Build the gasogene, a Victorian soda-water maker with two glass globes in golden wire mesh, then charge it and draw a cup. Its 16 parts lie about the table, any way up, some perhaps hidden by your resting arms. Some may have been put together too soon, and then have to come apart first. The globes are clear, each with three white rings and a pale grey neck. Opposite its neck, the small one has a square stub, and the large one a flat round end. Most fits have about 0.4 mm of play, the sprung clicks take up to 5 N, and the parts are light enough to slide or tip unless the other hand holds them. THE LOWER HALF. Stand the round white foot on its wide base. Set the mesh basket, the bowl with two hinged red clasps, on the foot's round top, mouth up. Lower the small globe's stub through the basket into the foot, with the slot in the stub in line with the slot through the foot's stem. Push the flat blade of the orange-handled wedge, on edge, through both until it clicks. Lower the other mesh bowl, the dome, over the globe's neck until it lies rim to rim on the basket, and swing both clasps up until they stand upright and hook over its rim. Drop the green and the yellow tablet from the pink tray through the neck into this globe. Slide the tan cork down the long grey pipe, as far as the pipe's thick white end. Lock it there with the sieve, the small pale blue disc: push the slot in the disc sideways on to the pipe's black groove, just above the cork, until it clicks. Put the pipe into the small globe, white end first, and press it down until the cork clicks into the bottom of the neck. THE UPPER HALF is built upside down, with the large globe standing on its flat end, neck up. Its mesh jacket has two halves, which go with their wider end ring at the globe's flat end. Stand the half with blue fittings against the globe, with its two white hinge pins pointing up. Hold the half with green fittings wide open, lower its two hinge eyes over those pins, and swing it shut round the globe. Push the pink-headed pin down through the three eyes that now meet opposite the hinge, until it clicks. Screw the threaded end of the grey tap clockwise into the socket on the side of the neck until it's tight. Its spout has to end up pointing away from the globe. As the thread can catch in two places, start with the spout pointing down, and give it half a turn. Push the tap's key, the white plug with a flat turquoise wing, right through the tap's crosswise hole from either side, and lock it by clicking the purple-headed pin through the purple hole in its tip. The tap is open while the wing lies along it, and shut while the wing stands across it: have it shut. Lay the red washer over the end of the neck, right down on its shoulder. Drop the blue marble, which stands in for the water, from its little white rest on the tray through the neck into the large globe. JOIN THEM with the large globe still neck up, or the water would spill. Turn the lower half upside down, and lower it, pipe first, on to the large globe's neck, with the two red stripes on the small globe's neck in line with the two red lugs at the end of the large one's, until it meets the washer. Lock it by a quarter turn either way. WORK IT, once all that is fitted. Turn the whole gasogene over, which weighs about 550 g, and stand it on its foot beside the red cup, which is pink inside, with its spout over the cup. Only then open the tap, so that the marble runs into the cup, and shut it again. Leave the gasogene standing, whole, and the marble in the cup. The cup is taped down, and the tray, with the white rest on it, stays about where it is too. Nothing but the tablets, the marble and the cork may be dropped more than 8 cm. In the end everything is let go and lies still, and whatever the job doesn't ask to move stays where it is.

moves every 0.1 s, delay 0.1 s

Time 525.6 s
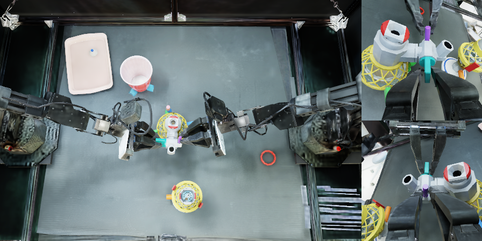C574 R503699296407533483494532595007 L487708294589543483503459409007

R503506496500499498494 L500500502
R502504498500500499494 L500500502
R501502500 L500500502
R500500502499501500494 L500500502
R500499503499502501494 L500499502
R499497505 L500499502
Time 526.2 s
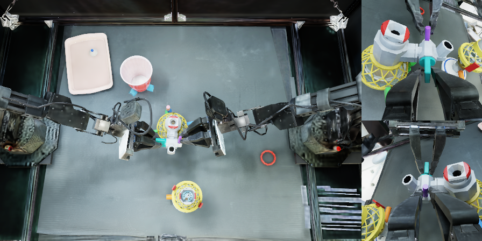C574 R503699296407532484495533594007 L487708294589543483503458409007

R498498505499502501518
R498497505499502501518
R498497505500502501514
R498496505 L499502494
R502495505 L499502494
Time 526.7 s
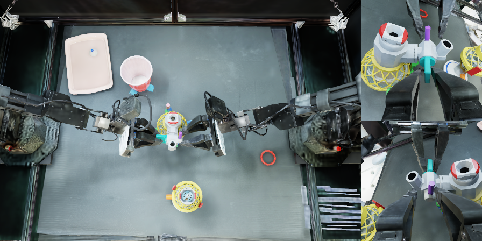C574 R503700296407533484496533594024 L488707296589542485505458410007

R506494507 L499502494
R512490508 L499503494
R515487509 L499502495
R515488511499502502500 L499502495
R511489512499503502500 L500501496
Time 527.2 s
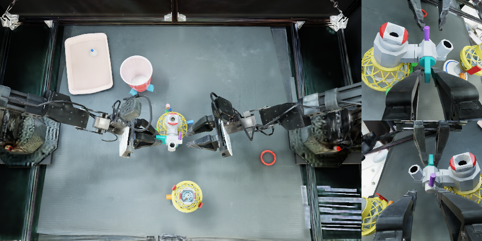C574 R508699296407533483495533594024 L488707295589543485505458409007

R509490513499503502500 L500501498
R508490511499503502500
R507491511499503502500
R506492511499503502500
R506492511500503502500
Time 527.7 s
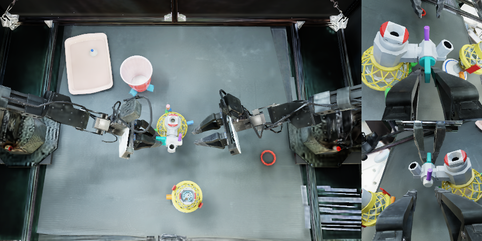C574 R513697297407533483494533594024 L487708295589543484504458409007

R506492511500503502500
R503493510499503501500
R500494510499503501500
R499495509499503501500
R498495509499503502500
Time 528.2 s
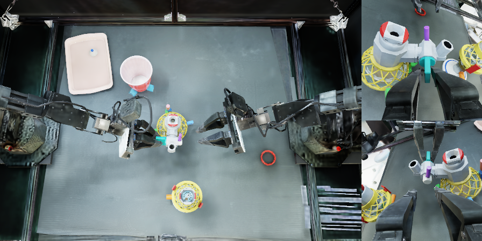C574 R515696297407533483494533594024 L487708295589543484504458409007

R498495509499503502500
R498495509499503502500
R498495507
R499497504
R499497502
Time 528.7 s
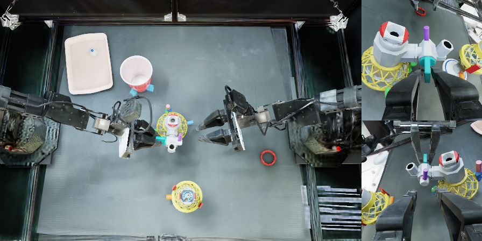C574 R515696299406532485496534594024 L487708295589543484504458409007

R499498501
hold
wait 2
L500500499500500500523
L500500500500500500523
L500499499500500499517
